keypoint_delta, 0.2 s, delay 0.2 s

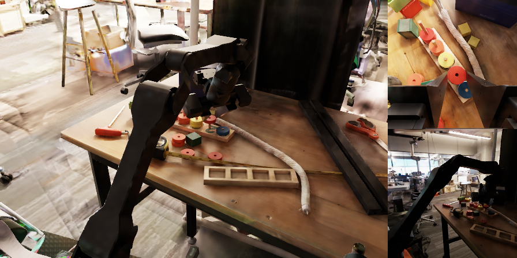R 45 465 884, -20 88 43, 90 0 43, 33. Camera 519, 0 50 87, 100 0 0

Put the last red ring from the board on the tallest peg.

R485464507508500505496501497
